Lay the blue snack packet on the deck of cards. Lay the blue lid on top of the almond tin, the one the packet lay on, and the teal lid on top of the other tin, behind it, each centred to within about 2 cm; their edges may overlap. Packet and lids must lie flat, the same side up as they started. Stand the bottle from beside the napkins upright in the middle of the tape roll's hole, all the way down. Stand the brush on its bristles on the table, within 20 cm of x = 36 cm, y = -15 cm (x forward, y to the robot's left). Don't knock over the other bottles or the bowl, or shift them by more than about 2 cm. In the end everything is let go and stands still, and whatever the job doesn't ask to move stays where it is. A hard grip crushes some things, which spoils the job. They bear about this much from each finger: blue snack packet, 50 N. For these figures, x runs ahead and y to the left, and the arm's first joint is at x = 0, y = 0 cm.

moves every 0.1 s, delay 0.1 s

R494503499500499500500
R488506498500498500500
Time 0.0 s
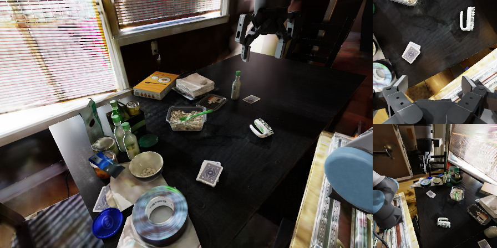C537 R548540368501600495598500520085

R470514495500494500500
R453522493500491500500
R433532490500487501500
R418539487501484501500
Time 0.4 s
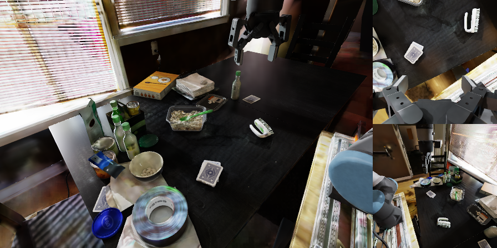C537 R541543367501600496597500525085

R408544485501482501500
R402547484501481501500
R399549483501481501500
R398550483501481501500
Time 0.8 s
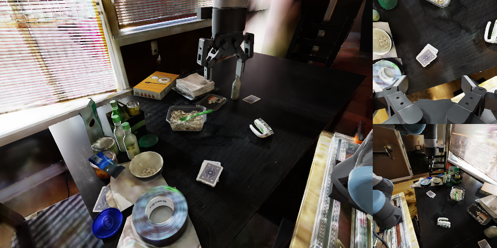C537 R516555364500600497591501541085

R398550482501480500500
R398550482501480500500
R398550482501480500500
R398550482501480500500
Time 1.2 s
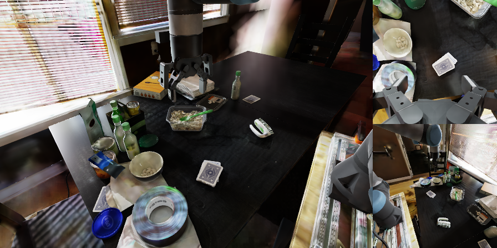C537 R491566361500600498583501555085

R398551482501480500500
R398551482501480500500
R398551483501480500500
R398551483501480500500
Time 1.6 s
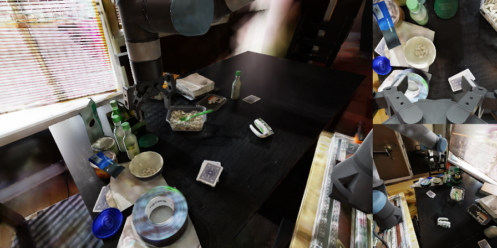C537 R470576358500600499575500567085

R402550483501481500500
R406548484501482500500
R418542486500484500500
R429537487500486500500
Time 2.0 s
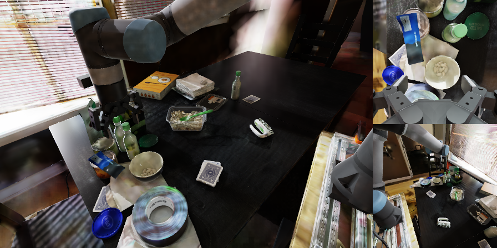C537 R444588355500600500562500578085

R447529490500489500500
R461522492500492500500
R476515494500494499500
R486510496500497499500
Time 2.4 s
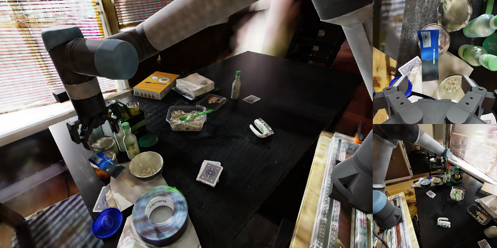C537 R433593353499600500557500582085

R494507497
R498505497
R500504498
R501504498
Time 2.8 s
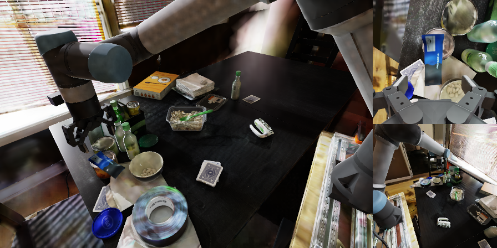C537 R431594353500600500556500583085

R501503498
R501502499
hold
hold
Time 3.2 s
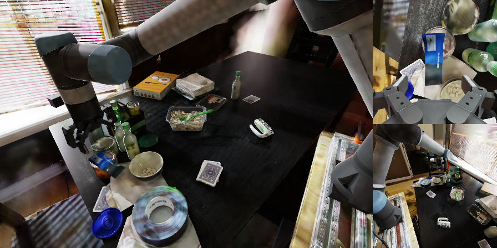C537 R432595352501600500555500583085

hold
hold
R501505499500499501487
R501511498500499501487
R502526497500499501487
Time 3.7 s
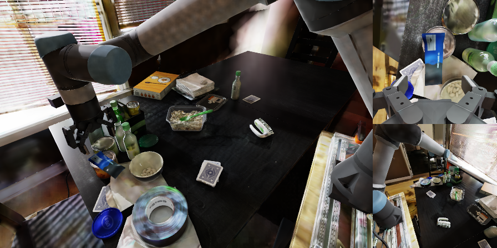C537 R432596352500600500555500583085

R503541496
R503549497
R502552497
R502549498
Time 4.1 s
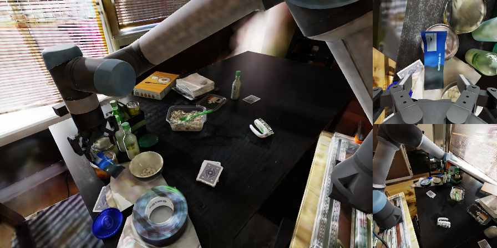C537 R432605352500600500555500584072

R501545499
R501537499
R501530499
R501521499
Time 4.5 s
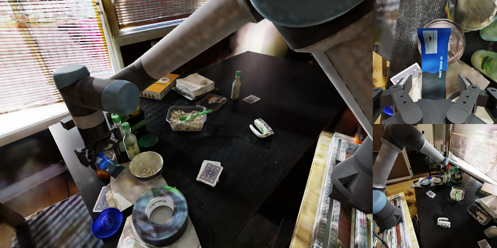C537 R432615352500600500555500584072

R501513499
R501507499500499500460
R501504499500499500460
R501502499500499500460
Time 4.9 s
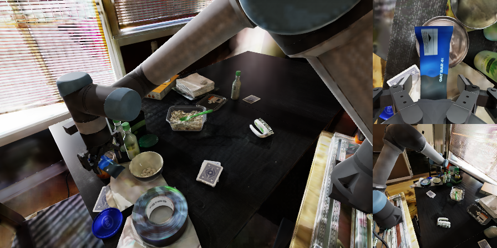C537 R432618351500600500554500584072

hold
R500499500500500500460
R500499500500500500460
R500499500500500500460
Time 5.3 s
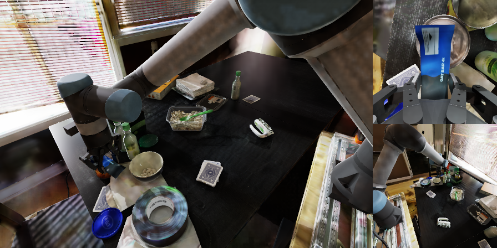C537 R433618351500600500554500584044

R500499500500500500460
R500492500500500500460
R500485500
R504466499500502500490
